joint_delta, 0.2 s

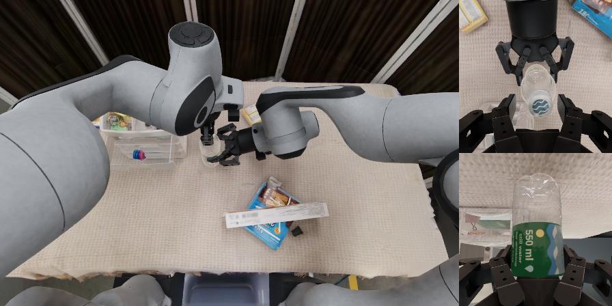R joints -38 42 55 -131 61 142 -9, 452 64 98, -11 90 -42, -99 -13 0, 58. L joints -16 -5 -7 -133 -1 128 20, 455 60 227, -1 0 -100, -100 -6 1, 52. Camera 150 -12 841, 37 2 -93, 5 -100 0

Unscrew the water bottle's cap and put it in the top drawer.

R499496501495500499503461 L499491499485505512495499
